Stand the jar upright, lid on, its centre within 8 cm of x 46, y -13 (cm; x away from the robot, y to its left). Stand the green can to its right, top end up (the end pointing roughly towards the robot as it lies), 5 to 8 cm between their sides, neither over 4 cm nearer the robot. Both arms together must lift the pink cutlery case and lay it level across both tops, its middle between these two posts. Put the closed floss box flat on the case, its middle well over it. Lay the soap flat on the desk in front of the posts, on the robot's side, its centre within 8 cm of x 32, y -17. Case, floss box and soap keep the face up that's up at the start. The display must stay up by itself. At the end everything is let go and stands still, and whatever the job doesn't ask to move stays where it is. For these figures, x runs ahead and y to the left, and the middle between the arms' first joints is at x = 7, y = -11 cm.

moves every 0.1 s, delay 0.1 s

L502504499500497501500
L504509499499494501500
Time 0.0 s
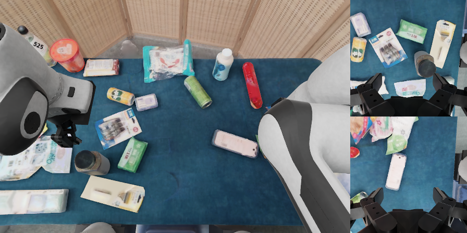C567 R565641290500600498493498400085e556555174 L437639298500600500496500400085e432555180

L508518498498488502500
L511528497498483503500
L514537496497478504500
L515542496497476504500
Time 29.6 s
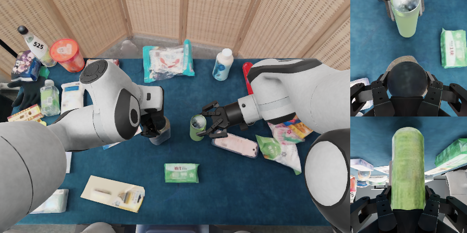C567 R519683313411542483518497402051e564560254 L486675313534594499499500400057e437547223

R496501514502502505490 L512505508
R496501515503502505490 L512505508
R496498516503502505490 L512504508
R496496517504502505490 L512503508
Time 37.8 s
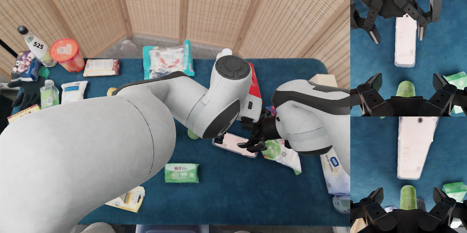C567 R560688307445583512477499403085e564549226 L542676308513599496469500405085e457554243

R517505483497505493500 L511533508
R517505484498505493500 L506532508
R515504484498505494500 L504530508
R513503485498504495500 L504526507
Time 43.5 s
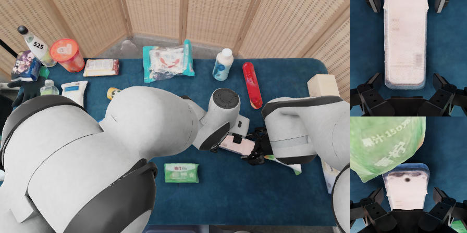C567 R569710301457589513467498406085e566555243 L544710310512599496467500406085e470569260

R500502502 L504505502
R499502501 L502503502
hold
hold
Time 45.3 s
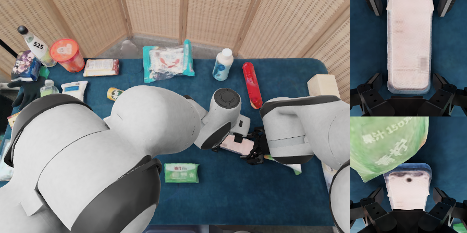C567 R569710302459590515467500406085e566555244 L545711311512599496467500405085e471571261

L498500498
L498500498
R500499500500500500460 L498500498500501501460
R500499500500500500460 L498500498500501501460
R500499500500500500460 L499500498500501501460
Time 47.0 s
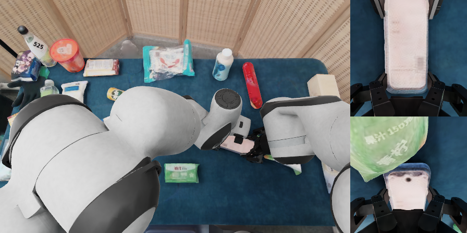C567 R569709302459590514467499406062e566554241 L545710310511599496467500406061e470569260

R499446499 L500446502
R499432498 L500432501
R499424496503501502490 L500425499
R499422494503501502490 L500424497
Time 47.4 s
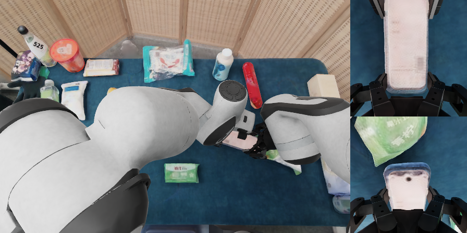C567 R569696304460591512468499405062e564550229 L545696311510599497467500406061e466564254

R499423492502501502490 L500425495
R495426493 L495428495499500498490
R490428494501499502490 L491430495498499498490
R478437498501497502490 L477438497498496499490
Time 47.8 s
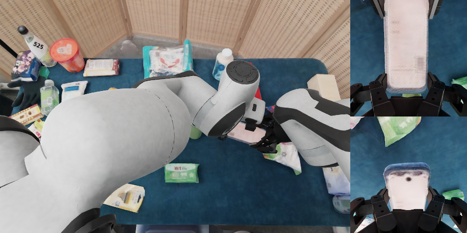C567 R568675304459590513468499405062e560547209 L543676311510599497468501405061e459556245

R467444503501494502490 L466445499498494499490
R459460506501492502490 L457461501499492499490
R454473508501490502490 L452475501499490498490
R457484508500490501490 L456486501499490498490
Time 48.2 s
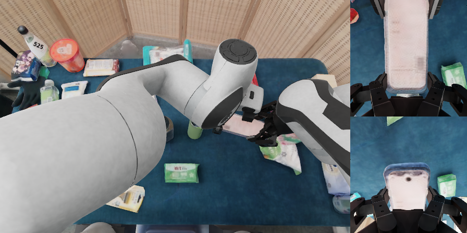C567 R558662306458590511474500403062e557547199 L533662312509600498474501403061e452551236

R456491509500490502490 L455493501499490499490
R455495510500490503490 L454496503499490499490
R458497511501490503490 L457498504499490499490
R456498513501489503490 L455499505499489499490
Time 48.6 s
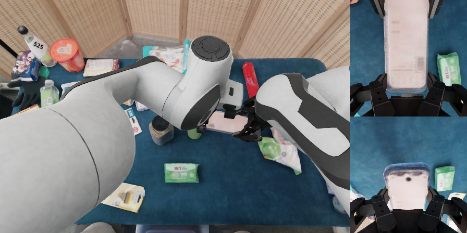C567 R545661308457590507483499402062e557547201 L520661312508600498482500402061e446549230

R454499515501489503490 L454499507500489499490
R458499515501490503490 L457499507500490499490
R456499516502489503490 L456499508501489499490
R455499516502489503490 L455499508501489499490
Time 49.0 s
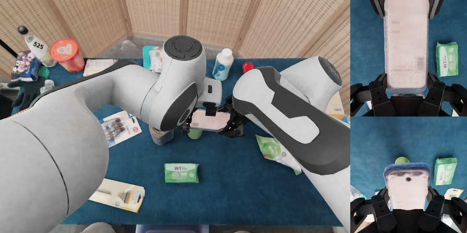C567 R533662311455589502492498400061e557547206 L507662312507600498491499400061e442547225

R458499516502490503490 L458499508501490499490
R459502516502490503490 L460502508501490499490
R463504515502491503490 L464505509502491499490
R468506515502492503490 L468506509502492499490
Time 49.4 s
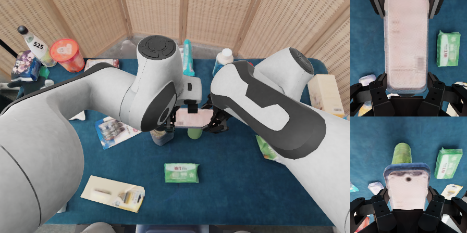C567 R521663313454589498500498400061e556547212 L495663313507600498500498400061e439547222

R474505514503493503490 L474505509502493499490
R483508511503495503490 L483508509502495499490
R490509510503497503490 L491509508502497499490
R495509508503498503490 L495510508502498499490
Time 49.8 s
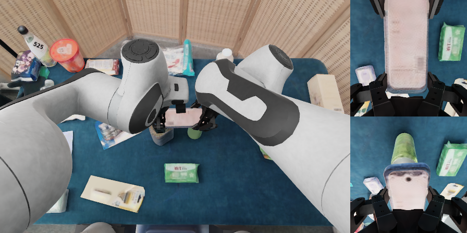C567 R515666315454589496505498400061e555547218 L489666313506600498505498400061e438547221

R498509508503498502490 L498510508502498499490
R499510508502499502490 L499510509
R500507508502499502490 L500508508
R500507507502499502490 L500508508
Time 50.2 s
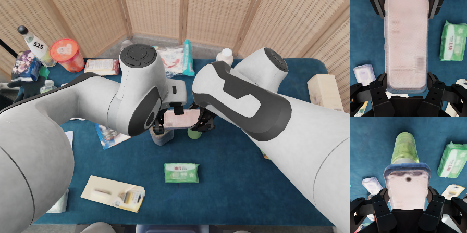C567 R514669315454589495506498400061e555547220 L488668313506600499506498400061e439547222

R500508507502499502490 L500508508
R500507507502499502490 L500508508
R500505507502500502490 L501506508
R500503507502500502490 L501504508
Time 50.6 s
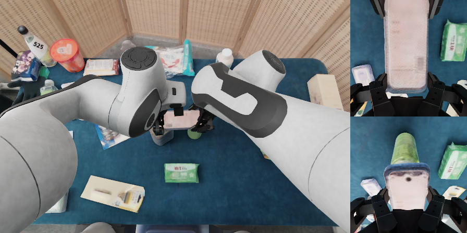C567 R514671315454589495506498400061e555548222 L488670313506600499506498400061e439547223

R500501507503500502490 L501502509
R500500507503500502490 L501501509
R500500507503500502490 L501501508
R500500505 L501501507
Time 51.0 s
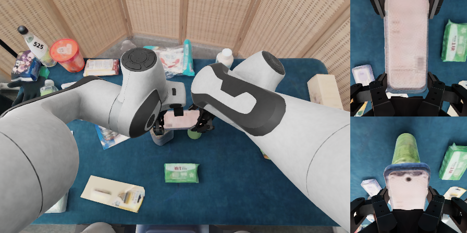C567 R514671316454588496506499400061e555548222 L488671314507600500506499400061e439547223

R500499504 L501501505
R501499502 L501500504
R501498501 L501500503
R501498501 L501500502
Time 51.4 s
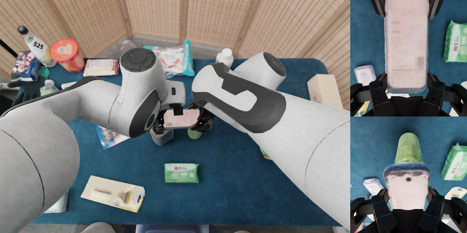C567 R514672317453588497506500400061e555548223 L488671315507600501506500400061e439547224

L501500502
hold
hold
hold
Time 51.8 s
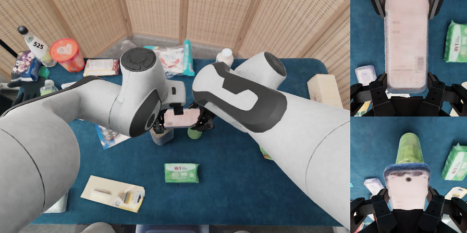C567 R514671317452588498506501400061e555548223 L489671315507600501506501400061e440547224

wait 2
R499499498
R499503498 L499504500
R499507498 L499508500
R499507498499499500524 L499508500499500499524
R499505499499499500524 L499507500500500499524
R499503499500499500524 L499504501500500499524
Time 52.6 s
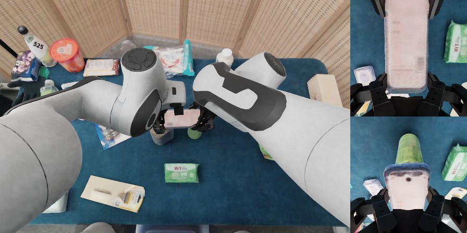C567 R514673317452588497506500400068e555548224 L488672316508600500507500400068e440547225

R498502500500500500517 L500502499500501500516
R498502499500500500509 L504500496500502500508
R497502499 L507498495
R498502499 L507498495
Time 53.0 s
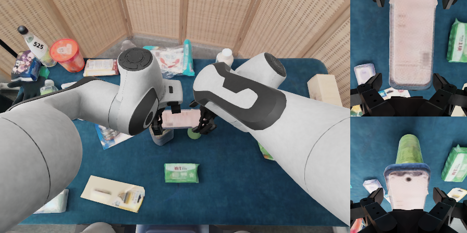C567 R515673317452588497507500400085e555548224 L487673317508600500508500400085e440547226

R498502500 L506498495
R499501500 L504498496
L501498497
L499499498
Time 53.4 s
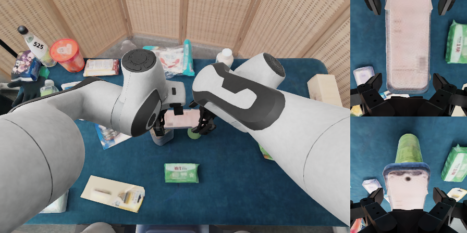C567 R514673317452588497507500400085e555548224 L489673316508600500506500400085e440547226

L498498499
R499491501 L498490499
R500482501 L498481499
R503465500 L498464499
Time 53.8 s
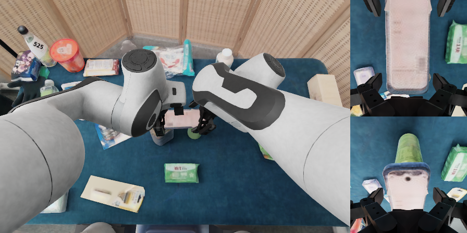C567 R514673317452588497507500400085e555548223 L489672316508600501506500400085e440547224

R507448500500501498500 L497451498
R523449498500501494500 L493453504499498501500
R539457497500502491500 L488460510499497501500
R550469495499503488500 L484471515499495502500
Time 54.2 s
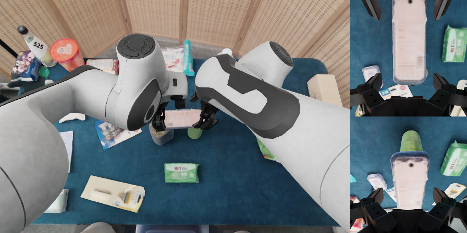C567 R517661318455589498507502400085e556547217 L490659317509600502506501400085e438547219

R556479494498503487500 L478490524498494503500
R556484493498504487500 L474505532497493504500
R556485493498504487500 L471516538497493505500
R541488493498503490500 L477517531497494505500
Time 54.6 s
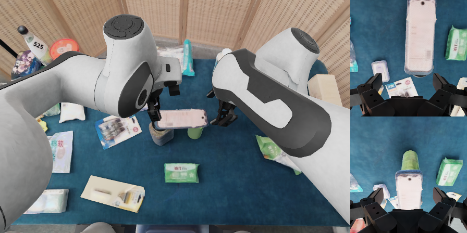C567 R532657318465594499505501400085e556547211 L484655324509600503511502401085e437547220

R541487493498503489500 L479520534497494505500
R543486493499503488500 L479521537498494505500
R550484494499503487500 L477522543498493506500
R541486494499503490500 L481518536499494505500
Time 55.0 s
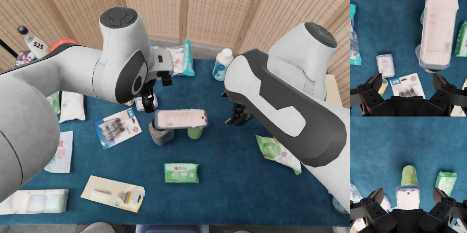C567 R543655318473596500504501400085e557547208 L479660332506600501516500401085e439548229

R543485494498504489500 L481523536499494505500
R545484494498504488500 L481527536499493505500
R551483495498504486500 L479531539499493505500
R541485495499503489500 L483526532499494504500
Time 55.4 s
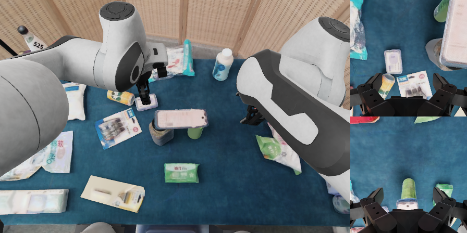C567 R554653317483598500503501400085e556547206 L474665340504600500520499402085e441550238

R541485495499504490500 L485533528500495504500
R542485495499504489500 L486539525500495504500
R546484494499504488500 L487545523500495504500
R537486495498504490500 L489536518500496504500
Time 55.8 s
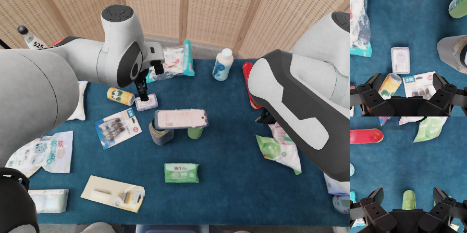C567 R565650317491600501502501400085e556547205 L472674346503600500524499403085e442553246

R530487494498503492500 L491535515500497503500
R523489495498503493500 L493532512500498503500
R521490495499503494500 L493530510500498503500
R519490495499503494500 L493528508500498503500
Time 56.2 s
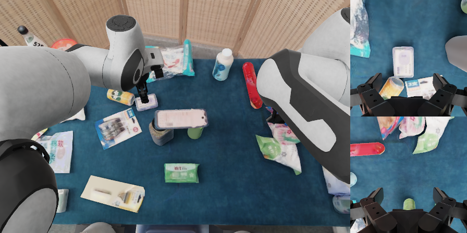C567 R570649317495600501501501400085e556547204 L471683348502600500524499403085e443556252

R518490495499503495500 L493525508500498503500
R517490495499503495500 L494520508500498503500
R514491495499503496500 L494517508500498502500
R512491495498503496500 L494516507
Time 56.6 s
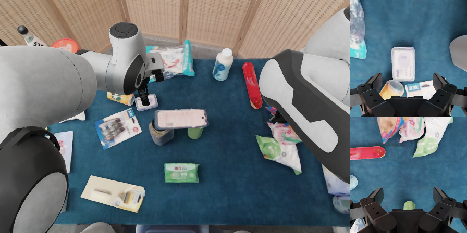C567 R572649317497600501501501400085e556547204 L471688348502600499525499403085e444557256

R511492495498503496500 L494516507
R511492495498503496500 L494516506
R511492495499503496500 L494517506
R509493496499502497500 L494514506
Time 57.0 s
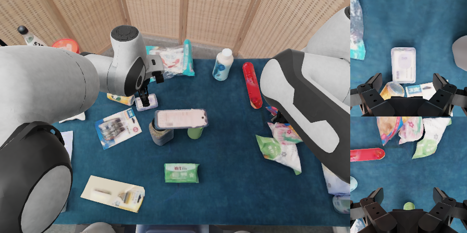C567 R574648317498600500500500400085e556547204 L471691349502600499525499403085e445558257

R505495497 L494511506
R502497498 L495508506
L495507506
L495506505
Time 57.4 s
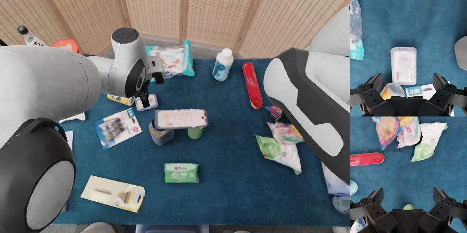C567 R575646316500600500498500400085e556547203 L470692349502600499525499403085e445559259

L497504503
L498503502
hold
hold
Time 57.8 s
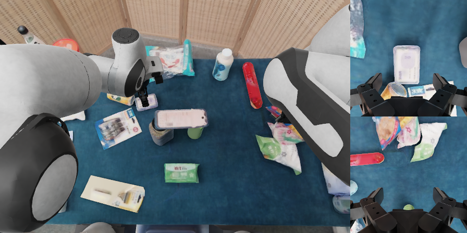C567 R575646316500600500499500400085e556547203 L469694350501600499526499404085e445560260

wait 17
L502508500
L503516501
L503527502
L503534502
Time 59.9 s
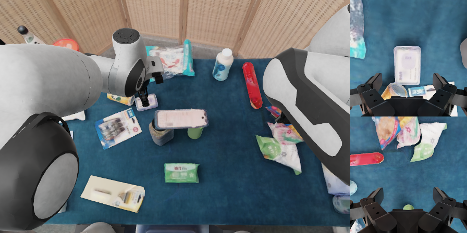C567 R575646316500600500499500400085e556547203 L469695351501600500526500404085e445561262

L502536502
L502531502
L502526503
L502521504
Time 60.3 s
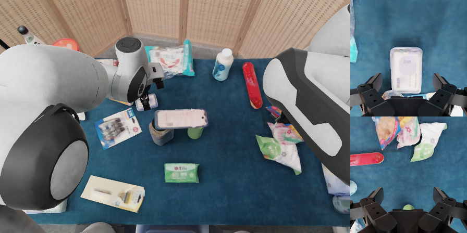C567 R575646316500600500499500400085e556547203 L469704350501600499526499404085e446564265

L502517505
L502516505
L502513505
L502513505
